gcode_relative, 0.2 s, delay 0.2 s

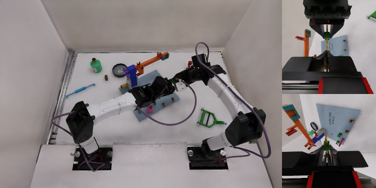R 341 -138 212, 47 36 -81, -72 -37 -59, 20. L 305 -79 219, 66 -58 -47, -74 -39 -56, 6. Camera -169 41 950, 50 1 -87, -1 -100 -1

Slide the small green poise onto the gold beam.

T1 G91 G1 X-0.4 Y0.6 Z0.6 A-0.9 B-0.2 C-0.8 S0.4
T2 G91 G1 X0.0 Y0.0 Z0.0 A0.0 B0.0 C0.0 S0.0
